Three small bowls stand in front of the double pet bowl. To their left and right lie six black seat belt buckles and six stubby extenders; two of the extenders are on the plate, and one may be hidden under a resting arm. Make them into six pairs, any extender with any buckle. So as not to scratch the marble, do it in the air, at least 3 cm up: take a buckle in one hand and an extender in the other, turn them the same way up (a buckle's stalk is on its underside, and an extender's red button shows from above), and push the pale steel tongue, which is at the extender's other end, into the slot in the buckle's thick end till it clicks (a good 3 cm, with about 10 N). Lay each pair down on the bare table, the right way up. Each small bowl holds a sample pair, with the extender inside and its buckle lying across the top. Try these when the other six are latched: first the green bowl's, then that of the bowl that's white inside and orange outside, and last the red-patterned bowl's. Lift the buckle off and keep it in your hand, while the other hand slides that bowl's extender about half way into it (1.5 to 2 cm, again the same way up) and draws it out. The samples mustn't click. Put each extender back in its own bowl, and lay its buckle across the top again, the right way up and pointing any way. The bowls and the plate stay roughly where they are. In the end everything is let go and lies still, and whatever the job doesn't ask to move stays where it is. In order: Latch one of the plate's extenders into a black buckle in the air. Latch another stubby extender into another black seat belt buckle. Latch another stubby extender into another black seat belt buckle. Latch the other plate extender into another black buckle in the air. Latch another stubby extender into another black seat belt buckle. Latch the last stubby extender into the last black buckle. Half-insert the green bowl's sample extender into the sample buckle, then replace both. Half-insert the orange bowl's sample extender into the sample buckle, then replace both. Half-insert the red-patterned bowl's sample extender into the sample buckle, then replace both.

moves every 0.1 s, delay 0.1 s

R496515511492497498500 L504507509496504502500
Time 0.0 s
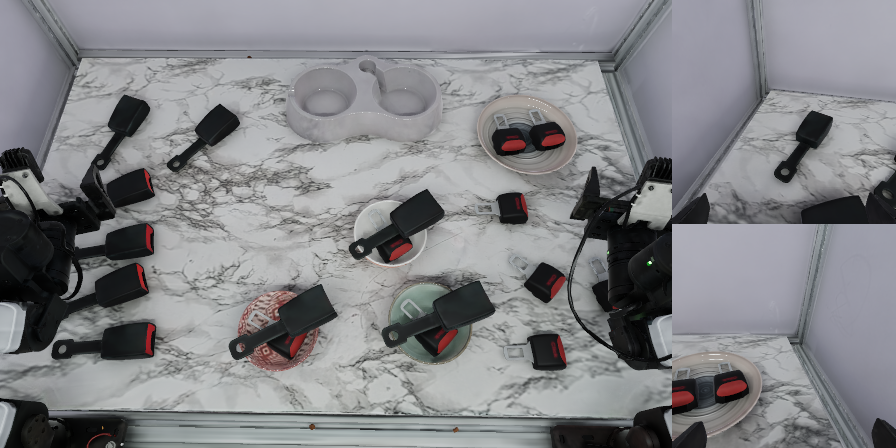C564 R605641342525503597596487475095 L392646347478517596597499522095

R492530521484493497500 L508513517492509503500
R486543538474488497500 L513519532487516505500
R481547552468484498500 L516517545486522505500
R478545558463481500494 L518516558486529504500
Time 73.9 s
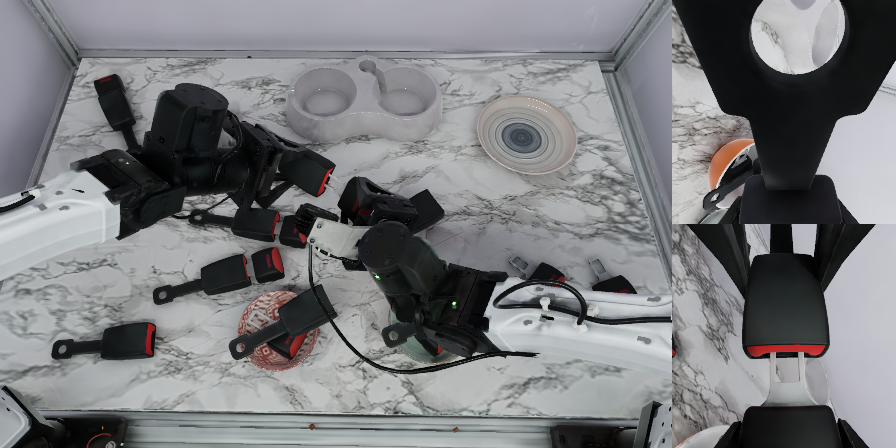C564 R503638332466532589539419544053 L485636344569557545536420547048

R465482503502492509490 L517514474492512498490
R457471503503489513490 L526516461489518496490
R455466502504488515490 L531514455488521495490
R456462501504487516490 L534512452488523495490
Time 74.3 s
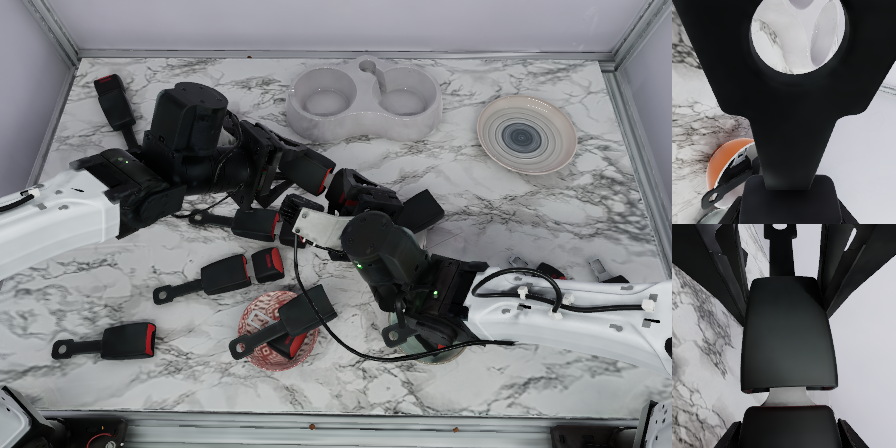C564 R498638336467531589540419543053 L484635345568557546536419547048

R468466499504489514490 L533506456491521494490
R478469498503492512490 L531500461493519494490
R499486497501497505490 L518495481498510496490
R519502498499502498490 L503490502503500499490
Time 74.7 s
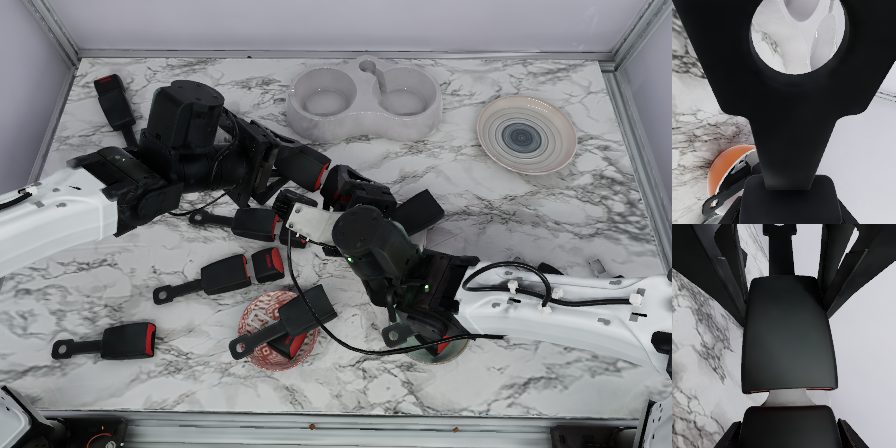C564 R498638337467531589540419543053 L483636346567557547536420548048

R532512495498505493490 L491490513505494501490
R544523492496507489490 L479491524506488503490
R535523490496505489490 L479498520504489504490
R526524491496504489490 L478504518502490504490
R523525494496504488490 L476505520502489504490
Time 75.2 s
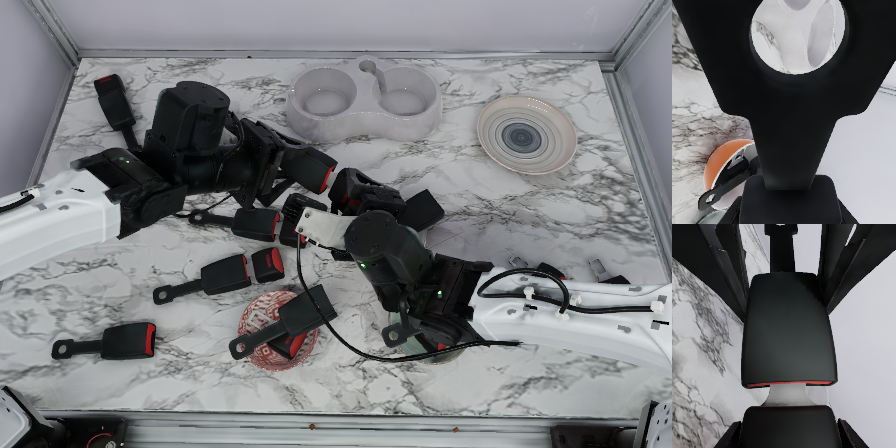C564 R500637335467531589540419543053 L485635344568557546536419546048

R523524494497504488490 L475505520502489504490
R524525495497505488490 L475505520502489504490
R523524494497505488490 L475505520503489504490
R523525495496505488490 L475505520502489504490
R524524495496505488490 L475505520502489504490
R524524496496505488490 L476505520502489504490
R523524495496505488490 L476505520503489504490
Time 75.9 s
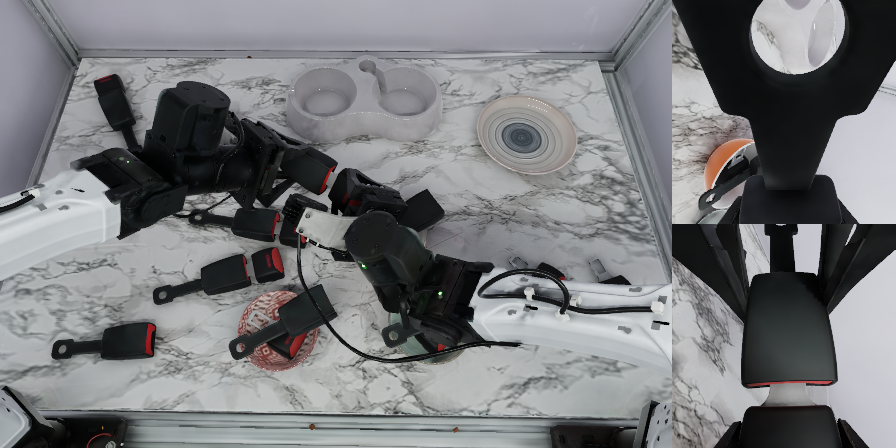C564 R500637335467531589540419543053 L485635344568557546536419546048

R504512495498500495490 L490512504498497503490
R484500494500495501490 L504519488494505502490
R491501497499497500490 L502512492496503501490
R498503500499499498490 L500505497498502500490
R498503500499499499522 L499505498
R498503500499499499522 L499505498
R498503500499499499521 L500505497
R497503500 L501505497
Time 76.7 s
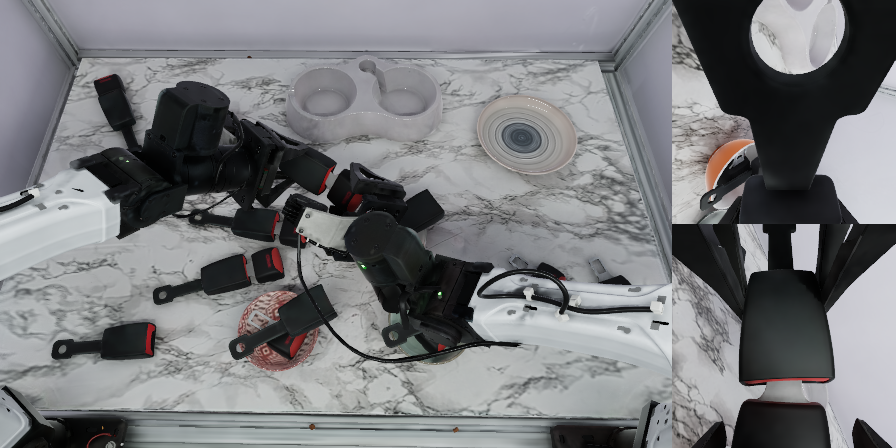C564 R501637335467531589540419543073 L485635345568557546536420547048

R496503499 L502504496
R496503499 L502504496
R496503499 L502504497
R506495491499499501500 L490511500496503504490
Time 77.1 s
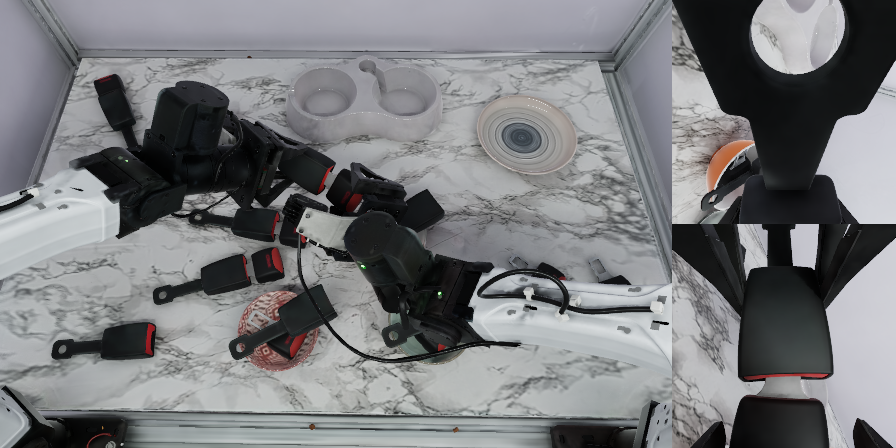C564 R501637335468531589540419543073 L485635345568558546536420547048

R517488482499499503500 L479518503494504508490
R542499475495499499500 L456526506487504515490
R566510469491499495500 L440530509483503520490
R584514475487500491500 L423533506477502524490
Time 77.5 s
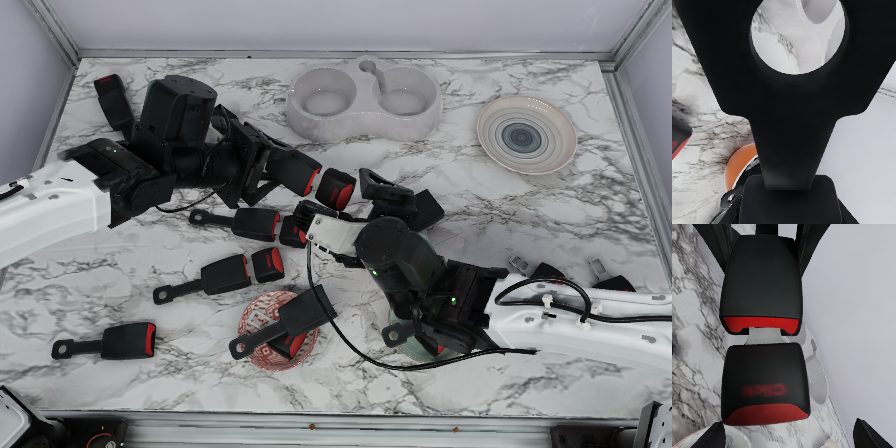C564 R509637329467535588537419546073 L475639348563566541543427553048

R591518483483500487500 L414537498471502525490
R593508500480503489500 L412539485467502523490
R591500506477504491500 L412539475464503520490
R590498504474505494500 L416542463462504515490
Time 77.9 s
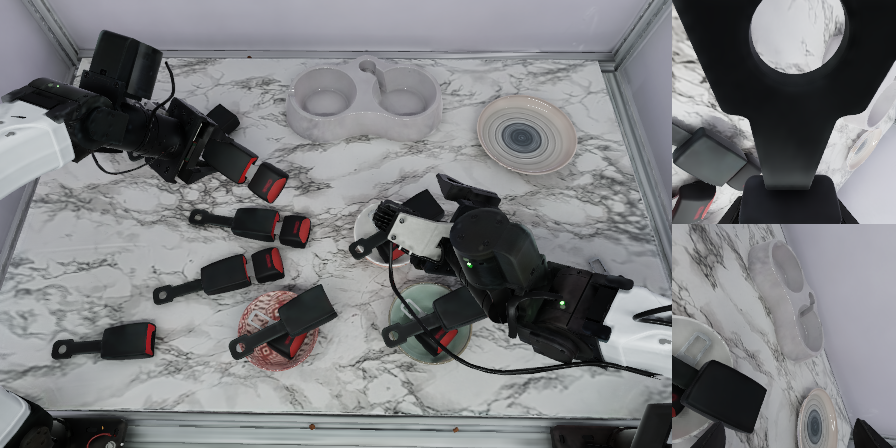C564 R537634330476548584537424554073 L447645354545585528552449569048

R587497498471505496500 L420542456460504511490
R583496488471505502500 L427545447459504505490
R581498478471506506500 L433546441458504501490
R576515462471507512500 L444546436459503495490
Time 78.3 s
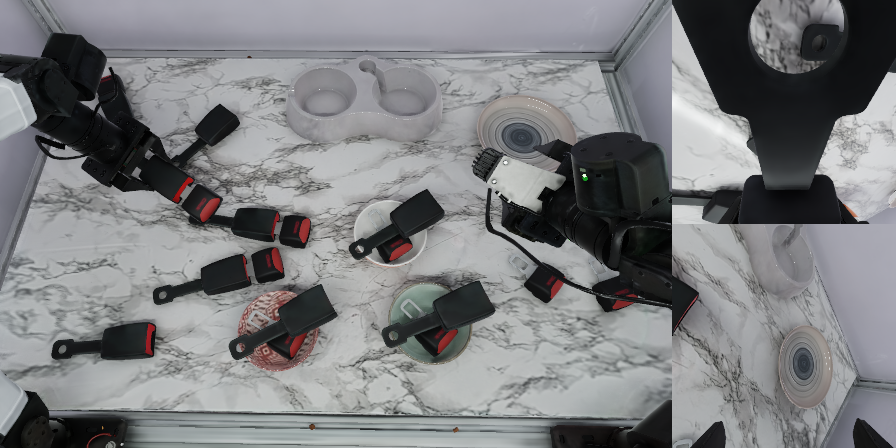C564 R568628334487565575548438562073 L421658349535594503553477582048

R571529452471508517500 L454545434461502492490
R559539447476509523505 L469540445469501492490
R550546446480510528505 L482536455476500493490
R538555450488511531505 L495524462481499494490
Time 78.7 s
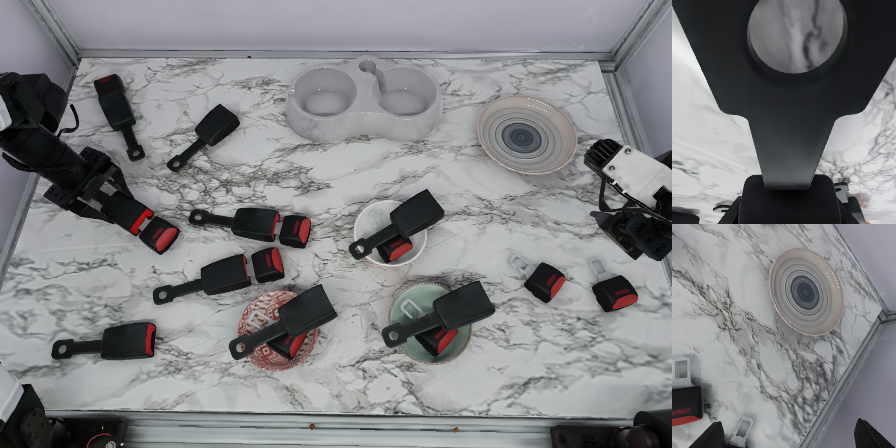C564 R592631325489575566567457560076 L406669342537592487550492586048

R531555457496513533500 L502513467483499496490
R522556462503515532500 L506505470485499497490
R517553468509516530500 L507503471485500497490
R506549474507514523500 L507503471485500496490
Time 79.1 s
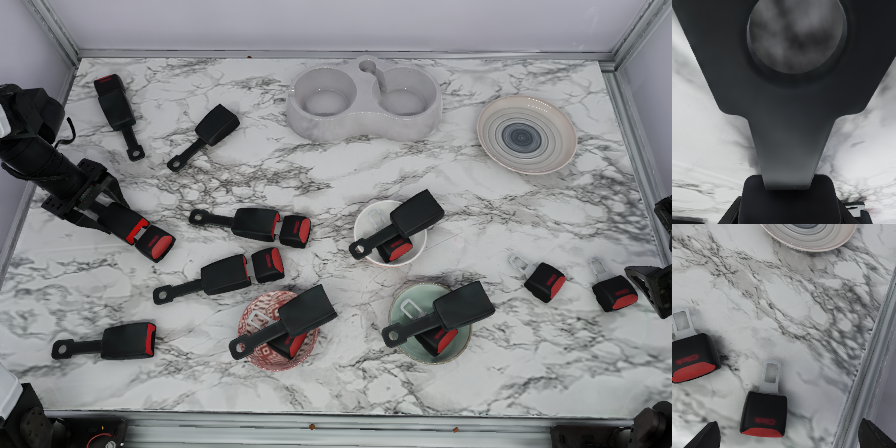C564 R609649310485576563590484541079 L403673340538591484549494587048

R498547478502510517500 L507503471486500496490
R491529489501503510500 L507503471485500496531
R490515496501499507500 L507503471485500497531
R491505500503498505500 L507503471486500497529
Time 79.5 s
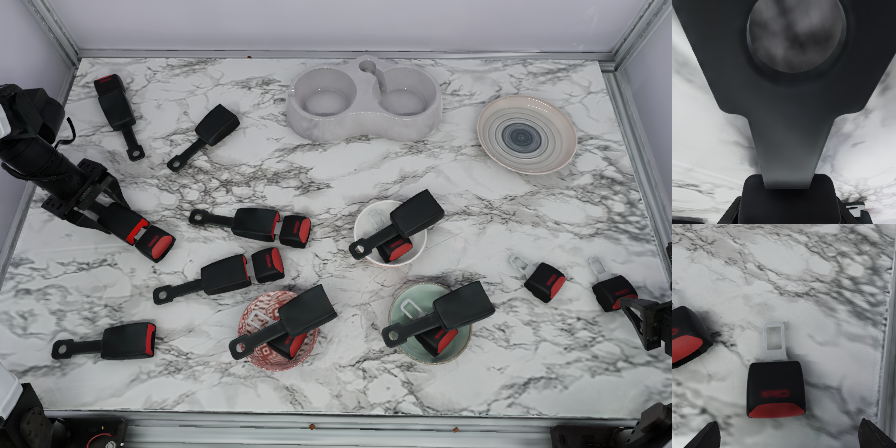C564 R611661303484573566596496527079 L404673340539591484549495587076

R491504500502498505500 L505504473486500498500
R491504499502498505500 L503504477488500499500
R490505499501498505500 L502502484491500499500
R491506498501498504500 L501499490495500500500
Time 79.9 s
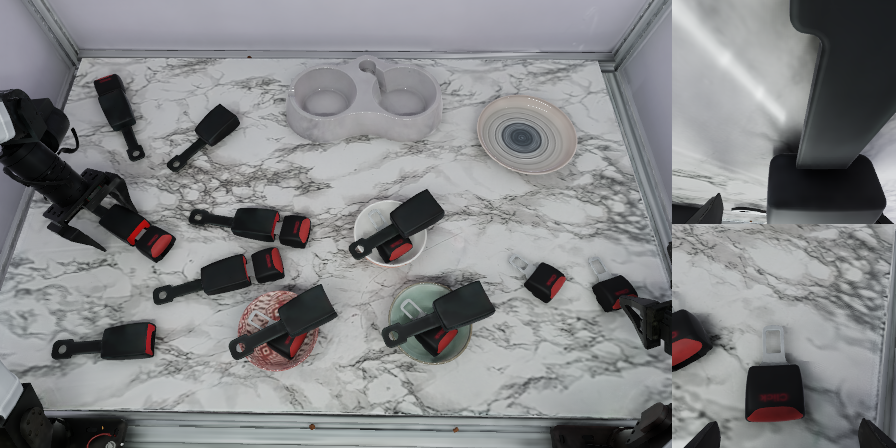C564 R611661303483572568596497528079 L405674335541588476549501587078

R493505498500499503500 L500484491496501500500
R496503499 L500472492497501500500
L502463495499503500500
L504456502503505499500
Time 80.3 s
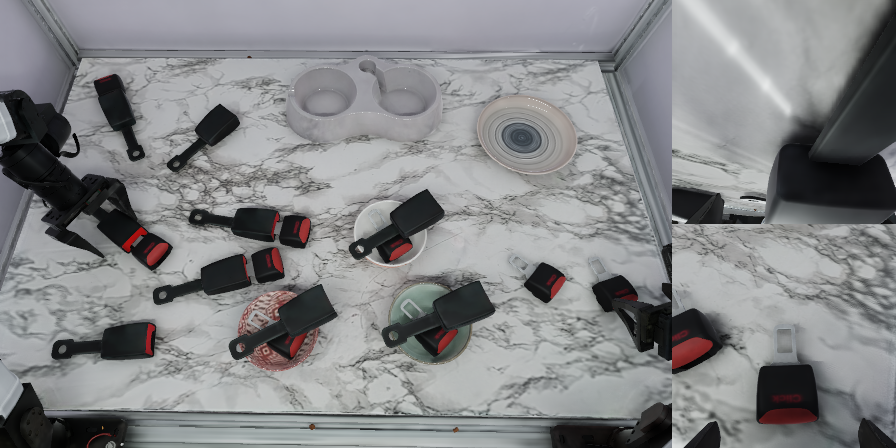C564 R610662303480571568596500528079 L406672331542585469549507587078

L505457525518511499500
L506460544532516498500
L510464562547525497500
L513466575557531497500
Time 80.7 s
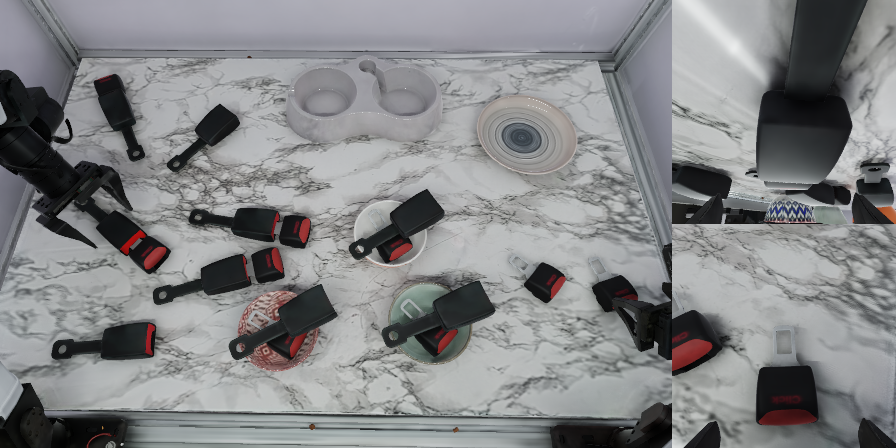C564 R610662303480571568596500528079 L407664335541588475557496582078

L517469580562536497500
L520471582563538498500
L523469584566539501500
L526467584568539502500
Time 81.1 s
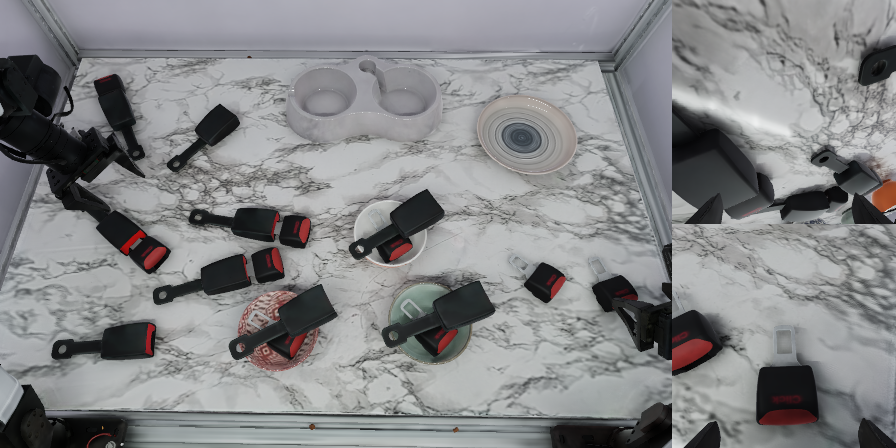C564 R610662303480571568596500528079 L412661351542591503578462550078

L528473583568538505500
L529475585570538506500
L531475581572537508500
L533472577575537509500
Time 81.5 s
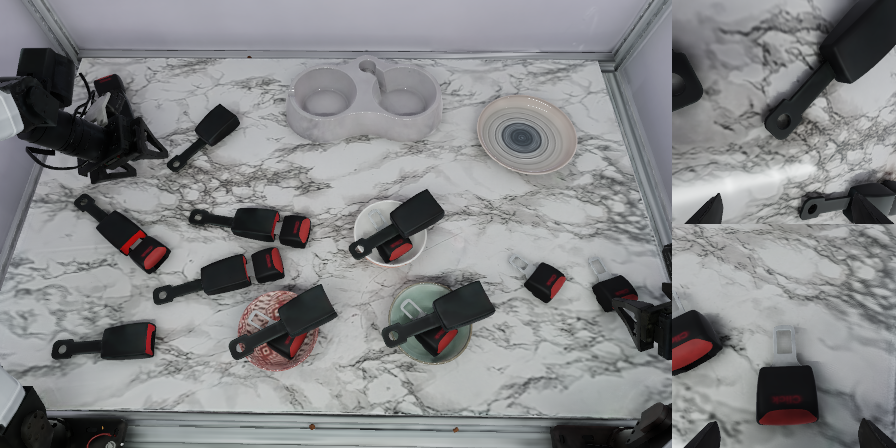C564 R610662303480571568596500528079 L419664366547583529587451501078

L534469567577535511500
L536464560579534512500
L535466548574529513500
L534468538570526512500
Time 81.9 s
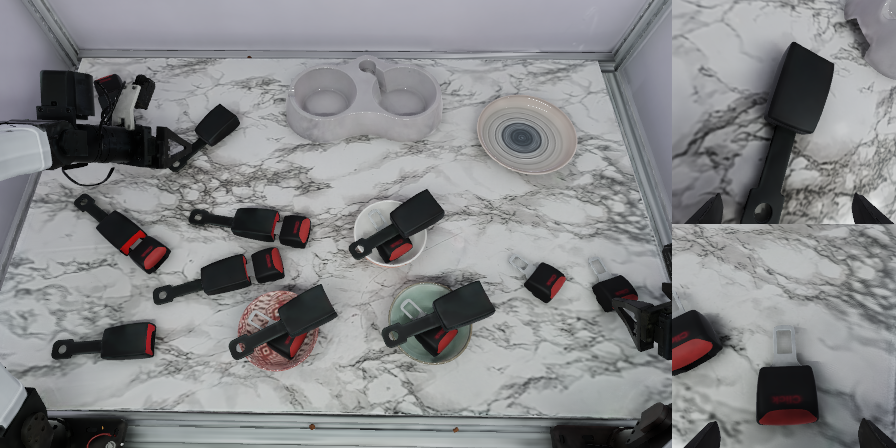C564 R610662303480571568596500528079 L427667376554565553583469453078

L525473530553517509500
L516474527539510505500
L509467526529504502500
L505464523523502500500
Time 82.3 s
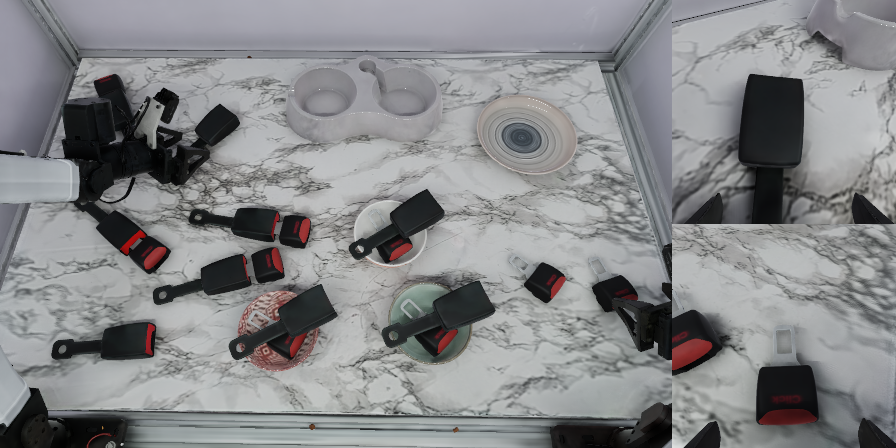C564 R610662303481571568596500528079 L432670379558554561577488437078

L505467519519502500500
L505471515516502500500
L505473514515502500500
L505473514515502500500
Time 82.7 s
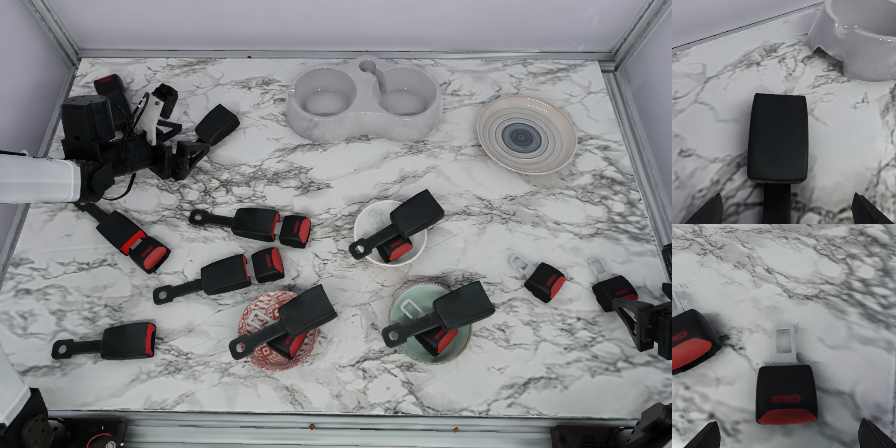C564 R610663303481571568596500528079 L432668381558550564577492436078

L504474513514502500500
L504477512512501500500
L503480510510501499500
L502484508508500499500
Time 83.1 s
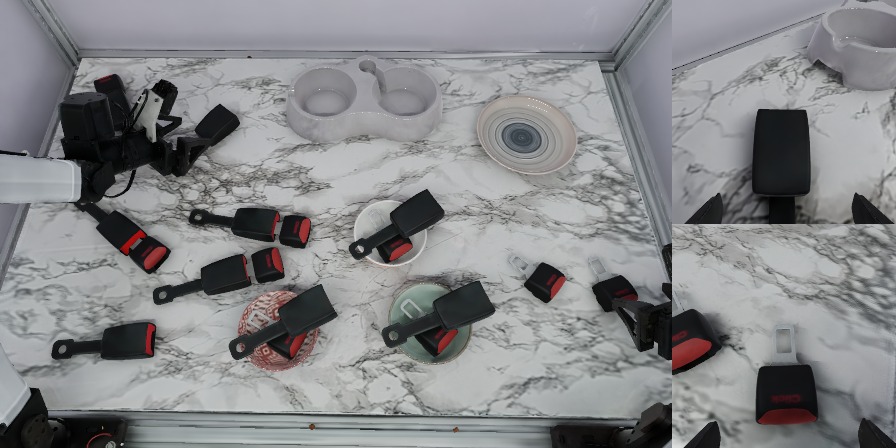C564 R610663303481571568596500528079 L433665383559545567576497435078

L501487506506500499500
L500492504503500500500
L500495502
L500497501
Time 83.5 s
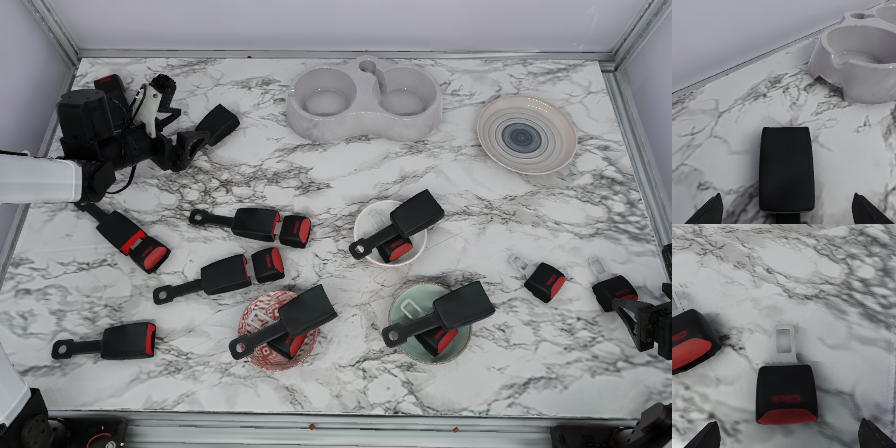C564 R610663303481571568596500528079 L433663384559541569576500435078

L500498501
L500498500
L500498501
L500498500
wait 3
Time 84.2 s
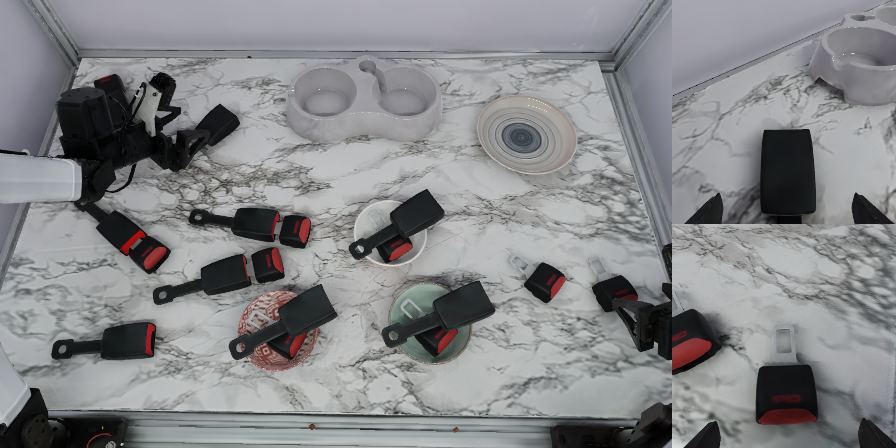C564 R610663303481571568596500528079 L433662384559542569576500435078

hold
hold
L500498500
L500497500
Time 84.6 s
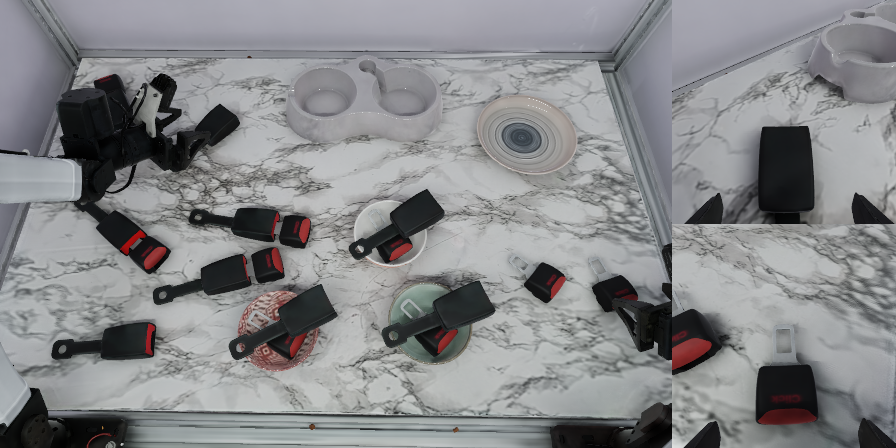C564 R610663303481571568596500528079 L433663384559542569576500435078

L500497500
R501505506502499500500 L504504508501499499500
R501511512504497500500 L507511515501498499500
R504518519506498498500 L511513523503498499500
R506522524508500496500 L511520528504497499500
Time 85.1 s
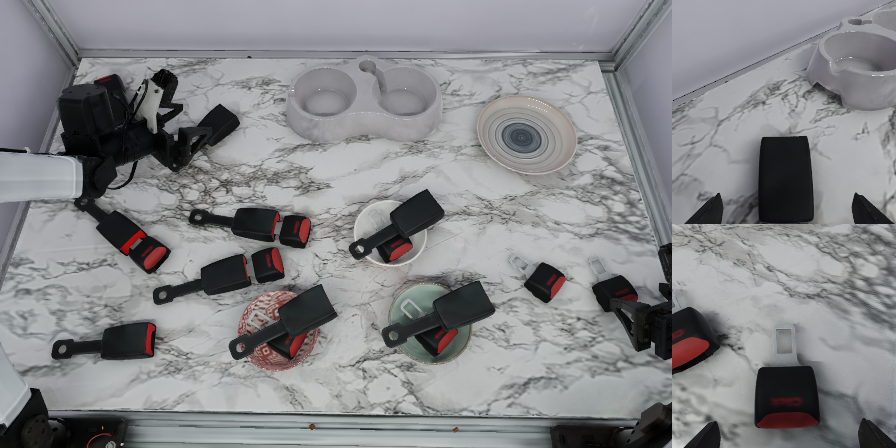C564 R609665304480571567596500529079 L435660386560540569575502434078

R504520522508500496500 L508532522501496499500
R503516518506501497500 L505537517499496499500
R504506514505501497500 L500538506496497499500
R503501510504501499500 L497537499495498500500
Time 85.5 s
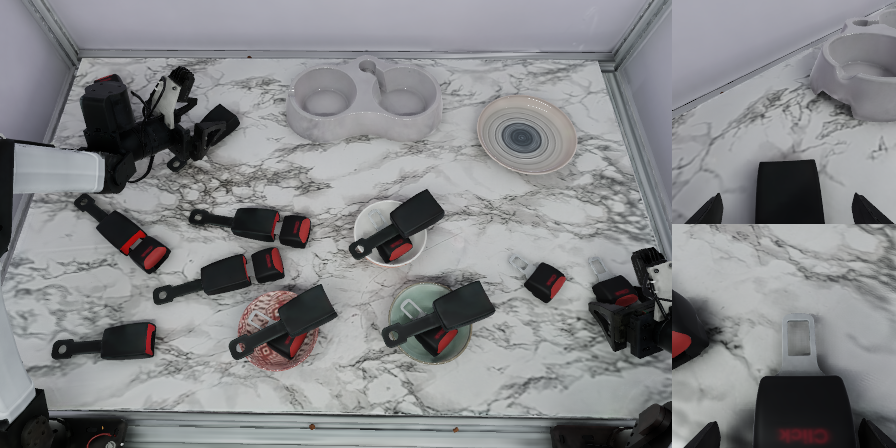C564 R607676306476571566595502532079 L440666392561538570574504433078

R504497508504501499500 L495530498495498500500
R504497506503501499500 L496525498496498500500
R503497504 L496523498496498500500
R502497503 L495523499496498500500
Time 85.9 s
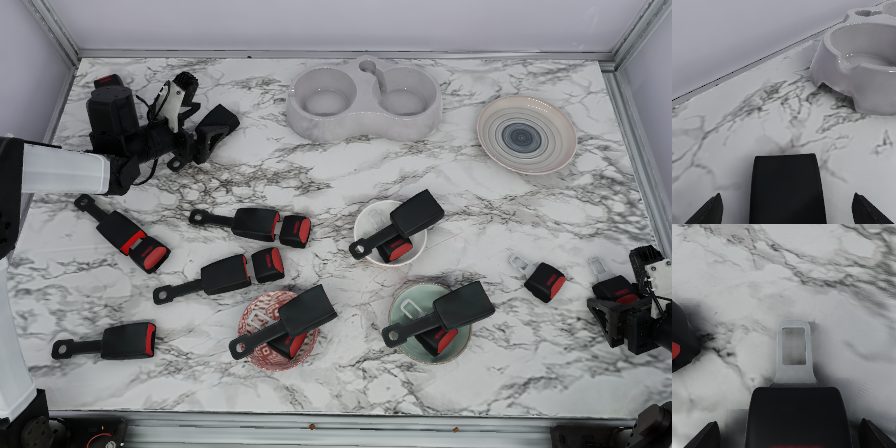C564 R607676307477571567595501531079 L440668391561539569574503433078

R502498503 L495523499496498500500
R502497503 L496523498496498500500
R502498503 L496521499497498500500
R501498502 L496513500498498499500
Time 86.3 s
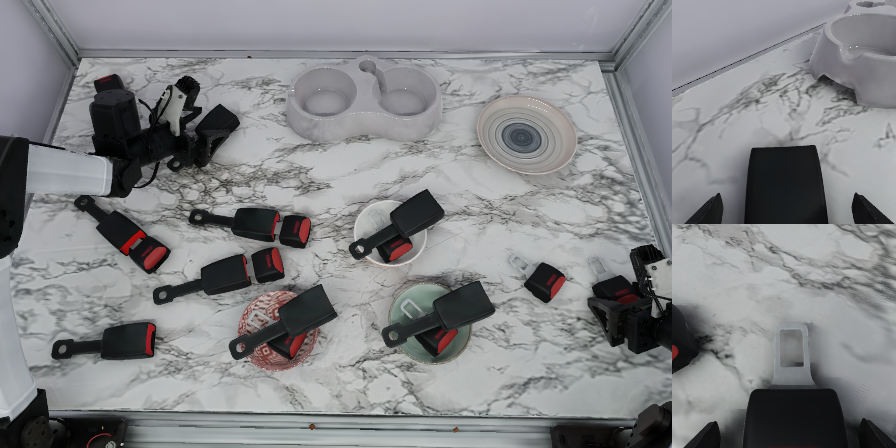C564 R608675308478570568595500531079 L440672391560541568574501433078

R501499501501500500460 L496504501500498499460
R500499500500500500460 L497499501500498499460
R500500500500500500460 L499498500500499500460
R500500500500500501460 L500499499500499500460
